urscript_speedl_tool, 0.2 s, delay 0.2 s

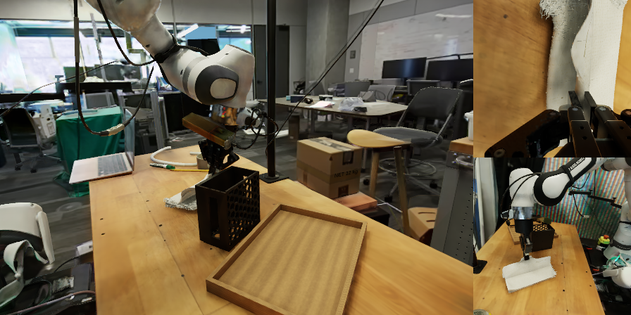R -81 276 725, -26 95 17, -79 -31 53, 9. Camera 353, -1 30 95, 100 5 0

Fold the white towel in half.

speedl(in_tool([0.000, 0.000, 0.002, 0.01, -0.01, 0.00]), a=5)
rq_move(128)
